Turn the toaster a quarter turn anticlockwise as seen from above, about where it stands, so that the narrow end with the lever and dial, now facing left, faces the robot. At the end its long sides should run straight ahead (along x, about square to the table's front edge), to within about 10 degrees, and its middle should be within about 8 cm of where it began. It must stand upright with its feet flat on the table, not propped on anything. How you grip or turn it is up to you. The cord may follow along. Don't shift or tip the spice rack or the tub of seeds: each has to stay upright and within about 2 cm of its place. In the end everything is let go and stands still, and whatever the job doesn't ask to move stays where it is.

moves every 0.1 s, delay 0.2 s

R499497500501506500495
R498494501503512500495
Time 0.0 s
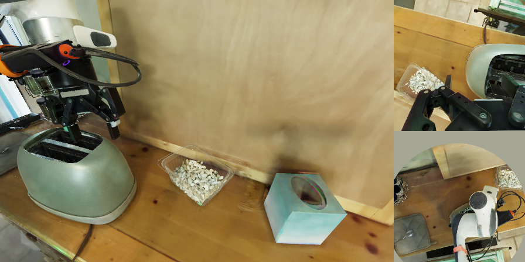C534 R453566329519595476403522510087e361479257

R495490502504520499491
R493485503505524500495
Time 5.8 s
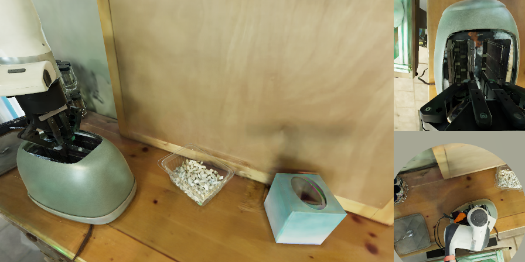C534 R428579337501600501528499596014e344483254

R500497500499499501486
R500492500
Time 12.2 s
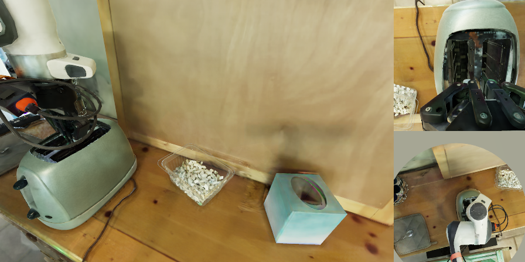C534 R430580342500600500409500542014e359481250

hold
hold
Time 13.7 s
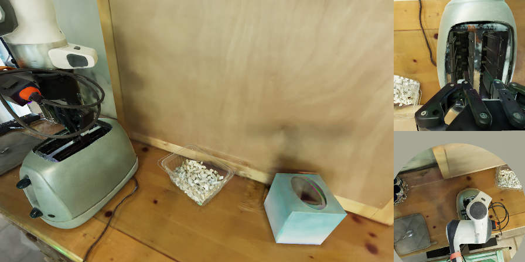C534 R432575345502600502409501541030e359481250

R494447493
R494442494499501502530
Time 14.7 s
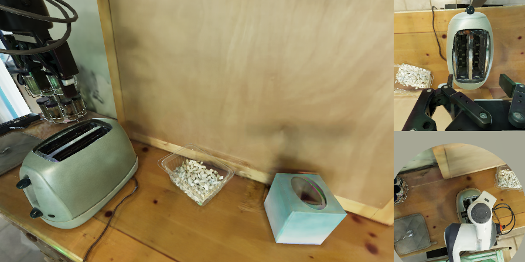C534 R432545342504600502409503542084e356483246

R497512501498500504500
R498509501
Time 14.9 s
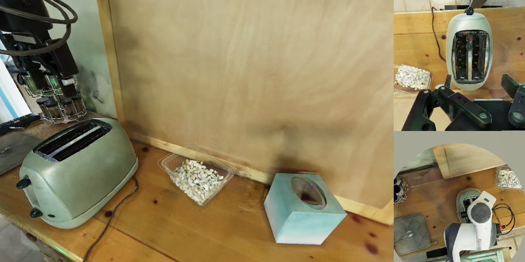C534 R431546342503600501409502542087e356483246

R499505500
R500502499
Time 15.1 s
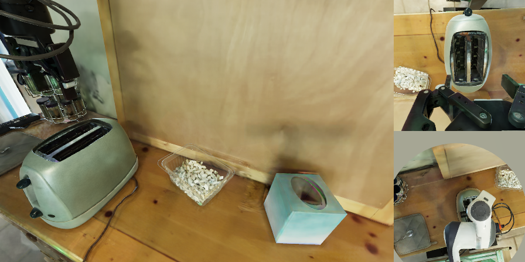C534 R431547342501600500409501542087e357483247

hold
R501499498
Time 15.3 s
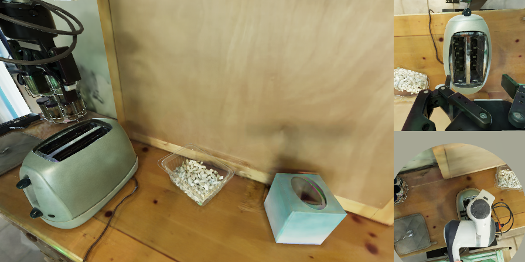C534 R430548343500600499409500542087e357482248

R500499499
hold
hold
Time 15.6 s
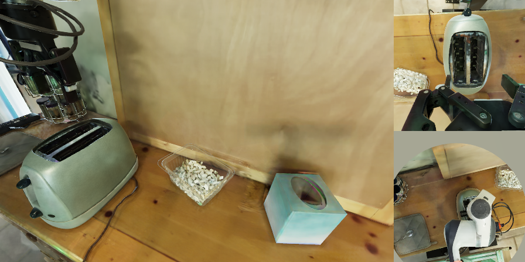C534 R431549343500600499409500542087e357482248

hold
hold
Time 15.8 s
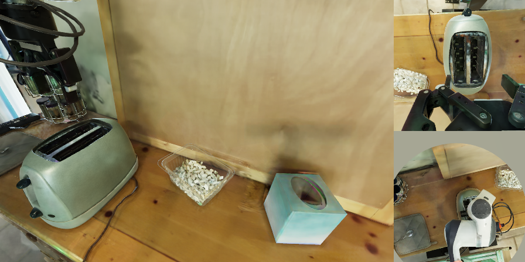C534 R431549342499600500409500542087e357482248

hold
hold
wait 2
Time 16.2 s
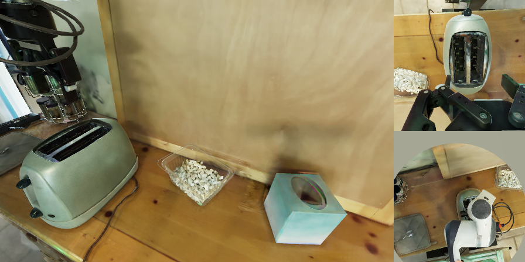C534 R431548342500600500409500542087e357482248

hold
hold
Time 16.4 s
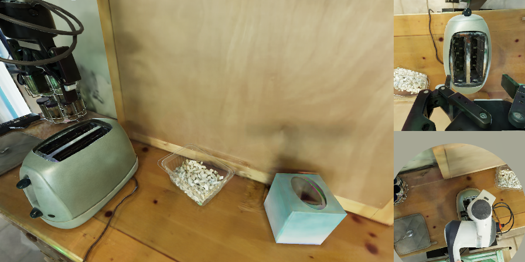C534 R431548342500600500409500542087e357482247

hold
hold
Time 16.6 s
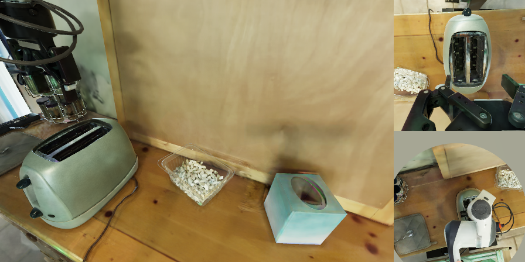C534 R430548343500600500409500541087e357482247

hold
hold
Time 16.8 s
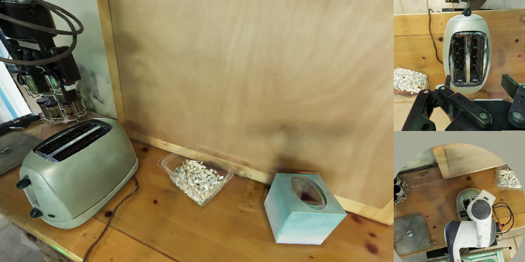C534 R430548343500600500409500541087e357482247

hold
hold
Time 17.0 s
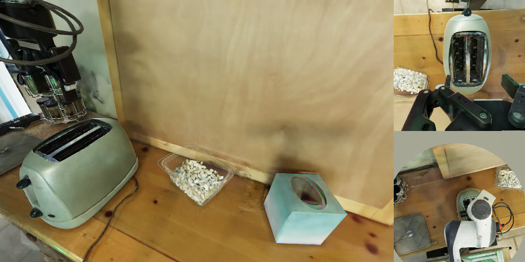C534 R430548343500600500409500541087e357482247

hold
hold
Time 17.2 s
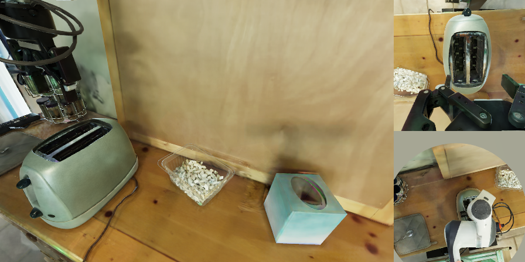C534 R430548342500600500409500541087e357482247

hold
hold
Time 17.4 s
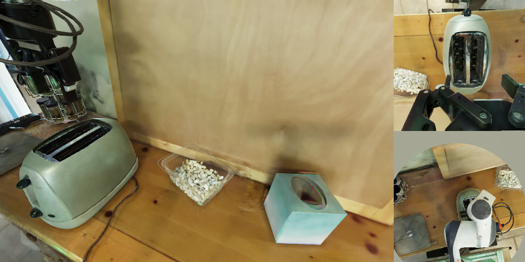C534 R430548342500600500409500541087e357482247

done
